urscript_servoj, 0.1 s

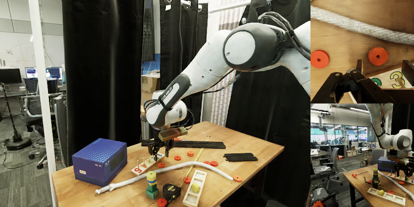R joints -8 37 0 -102 0 140 6, 651 -93 51, -1 0 -100, 23 97 0, 60. Camera 123 463 531, 69 -68 -25, -70 -71 -1
servoj([-0.1346, 0.6486, -0.0085, -1.7810, -0.0031, 2.4362, 0.0992])
rq_move(70)

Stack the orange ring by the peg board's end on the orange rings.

servoj([-0.1357, 0.7098, -0.0086, -1.7698, -0.0027, 2.4891, 0.0986])
